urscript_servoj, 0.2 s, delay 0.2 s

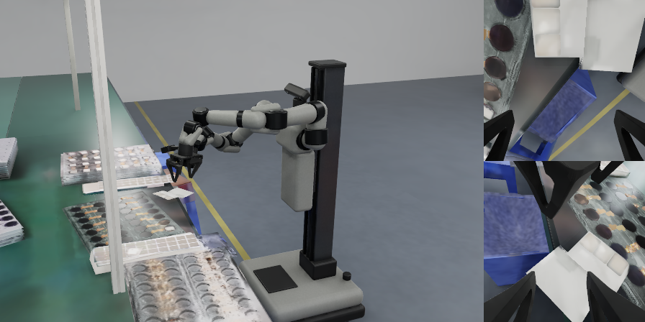R joints -29 32 -25 -127 14 43 -42, 551 51 97, 38 81 -45, 92 -27 30, 45. L joints -92 25 -69 -71 17 70 -69, 590 147 122, 15 4 -99, -82 -55 -15, 89. Torso joints 360. Base. Camera 998 1888 835, -33 -88 -34, -94 35 0
servoj([-0.5000, 0.5590, -0.4436, -2.2252, 0.2416, 0.7456, -0.7250]) # right
rq_move(129) # right
servoj([-1.6045, 0.4355, -1.2018, -1.2392, 0.2995, 1.2296, -1.2096]) # left
rq_move(3) # left
set_torso([0.360])
set_base([0.000, 0.000, 0.0000])

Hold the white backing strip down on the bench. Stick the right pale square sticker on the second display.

rq_move(128) # right
set_base([0.016, -0.010, -0.0009])
